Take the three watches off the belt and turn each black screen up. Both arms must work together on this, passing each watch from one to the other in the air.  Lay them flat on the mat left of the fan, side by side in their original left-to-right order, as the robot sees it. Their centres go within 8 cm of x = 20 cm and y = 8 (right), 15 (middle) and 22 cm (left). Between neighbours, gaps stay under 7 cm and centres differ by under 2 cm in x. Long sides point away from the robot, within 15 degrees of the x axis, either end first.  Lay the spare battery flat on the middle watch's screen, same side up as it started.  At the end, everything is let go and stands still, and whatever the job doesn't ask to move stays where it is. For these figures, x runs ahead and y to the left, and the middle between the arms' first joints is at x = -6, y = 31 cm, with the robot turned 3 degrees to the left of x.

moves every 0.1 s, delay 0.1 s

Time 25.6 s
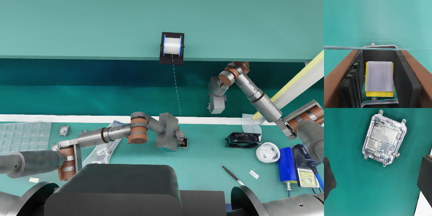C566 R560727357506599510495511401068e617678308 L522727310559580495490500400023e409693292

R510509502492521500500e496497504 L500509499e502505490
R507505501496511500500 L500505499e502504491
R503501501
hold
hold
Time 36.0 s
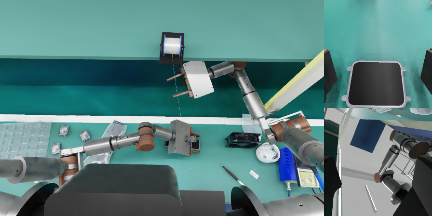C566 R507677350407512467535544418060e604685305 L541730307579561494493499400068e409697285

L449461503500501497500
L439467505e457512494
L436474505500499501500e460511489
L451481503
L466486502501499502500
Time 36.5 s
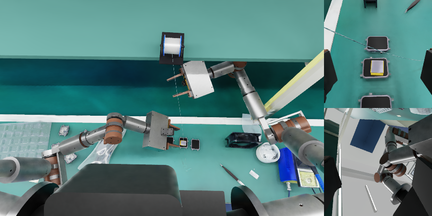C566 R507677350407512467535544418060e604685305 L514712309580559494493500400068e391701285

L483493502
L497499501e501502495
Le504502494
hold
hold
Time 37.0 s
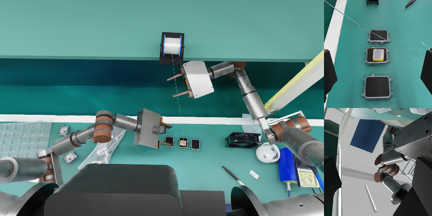C566 R507677350407512467535544418060e604685305 L508709310580560495493500400068e387701284

hold
hold
hold
hold
hold
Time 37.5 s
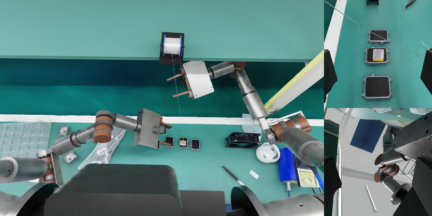C566 R507677350407512467535544418060e604685305 L508709310580560495493500400068e387701284

hold
hold
hold
hold
hold
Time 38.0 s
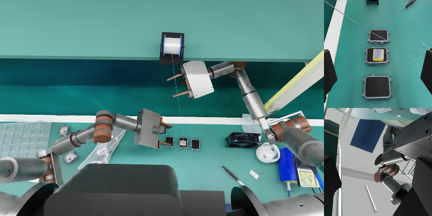C566 R507677350407512467535544418060e604685305 L508709310580560495493500400068e387701284

hold
hold
hold
hold
hold
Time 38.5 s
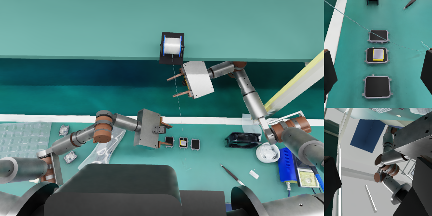C566 R507677350407512467535544418060e604685305 L508709310580560495493500400068e387701284

done
